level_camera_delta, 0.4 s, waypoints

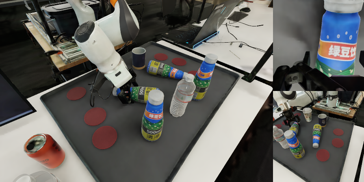R -16 449 427, 37 92 16, 22 -25 94, 88. Camera 477, -1 71 71, 100 1 0

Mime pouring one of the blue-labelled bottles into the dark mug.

R500500499500500500460
